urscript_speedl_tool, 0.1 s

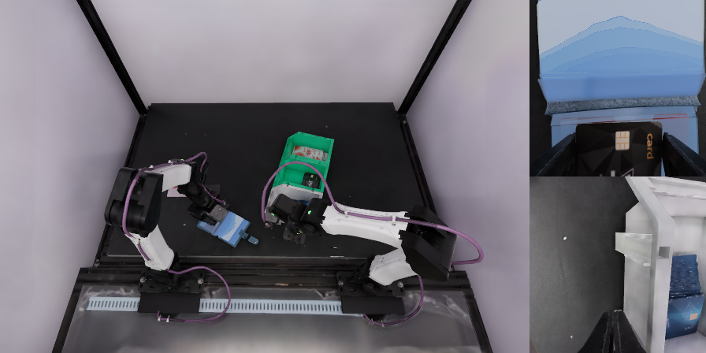R 69 882 344, -15 94 31, 26 -27 93, 0. L -192 944 405, 32 92 -22, -54 -1 -84, 52. Camera 965, -1 86 51, 100 2 0

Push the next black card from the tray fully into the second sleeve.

speedl(in_tool([0.003, -0.002, 0.004, 0.00, 0.00, 0.00]), a=5) # right
rq_move(255) # right
speedl(in_tool([-0.002, 0.002, -0.001, 0.00, 0.00, 0.00]), a=5) # left
rq_move(115) # left
